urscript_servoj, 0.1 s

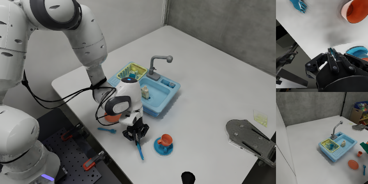R joints 28 43 -30 -142 15 169 101, 391 -133 45, -16 -30 -94, 93 -37 -4, 14. Camera 98 -436 878, 47 48 -74, 72 -69 1
servoj([0.4823, 0.7499, -0.5187, -2.4717, 0.2559, 2.9548, 1.7684])
rq_move(214)

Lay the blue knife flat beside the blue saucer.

servoj([0.4548, 0.8116, -0.5018, -2.4018, 0.2780, 2.9664, 1.7965])
rq_move(255)
